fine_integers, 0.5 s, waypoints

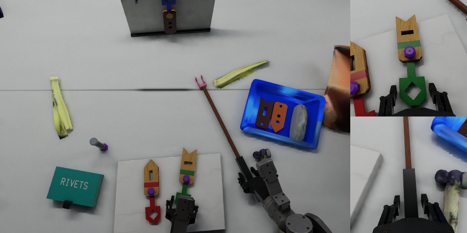R 521 -216 19, 62 26 -74, 39 -92 0, 39. L 427 1 40, 67 -11 -74, -17 -99 -1, 59. Camera 451 8 864, 30 3 -95, 2 -100 -2
52053,-21556,1861,-27478,-5613,-10656,3891,42678,125,4042,28683,-2444,11122,5893

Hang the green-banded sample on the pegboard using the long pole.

51944,-21603,1702,-27510,-5604,-10552,0,42691,108,4048,28659,-2333,10986,282
